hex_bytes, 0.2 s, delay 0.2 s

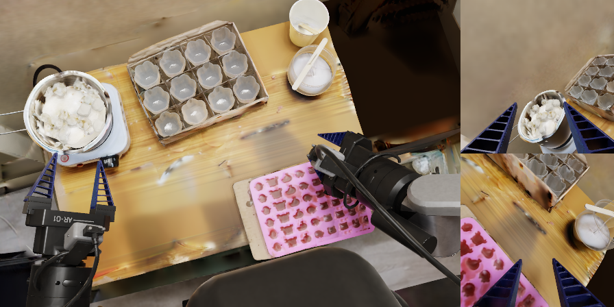R 171 877 165, -53 69 50, 42 -29 86, 46. L -241 702 108, 8 3 100, 80 59 -8, 68. Camera 946, 0 99 17, 100 0 0

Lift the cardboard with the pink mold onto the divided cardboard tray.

7857DE7817DF87470B9977E68BB7217D485C8BC683
